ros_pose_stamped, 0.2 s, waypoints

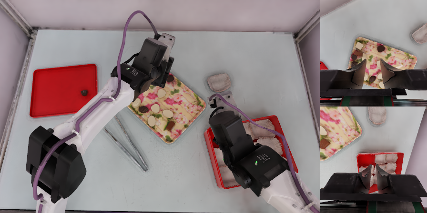R 307 -205 124, 65 -15 -74, 18 -92 34, 14. L 512 17 89, 62 -26 -74, -39 -92 0, 43. Camera 161 0 750, 33 1 -94, 2 -100 0
right_pose: {position: {x: 0.3067, y: -0.2054, z: 0.1244}, orientation: {x: 0.922, y: 0.145, z: 0.334, w: 0.134}}
right_gripper: {position: 0.0141}
left_pose: {position: {x: 0.5118, y: 0.0165, z: 0.0889}, orientation: {x: 0.915, y: -0.183, z: 0.352, w: 0.071}}
left_gripper: {position: 0.0427}

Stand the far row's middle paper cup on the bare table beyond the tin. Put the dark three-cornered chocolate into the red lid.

right_pose: {position: {x: 0.2847, y: -0.2159, z: 0.1018}, orientation: {x: 0.919, y: 0.153, z: 0.307, w: 0.194}}
right_gripper: {position: 0.0135}
left_pose: {position: {x: 0.5075, y: -0.0050, z: 0.0828}, orientation: {x: 0.916, y: -0.209, z: 0.335, w: 0.074}}
left_gripper: {position: 0.0431}
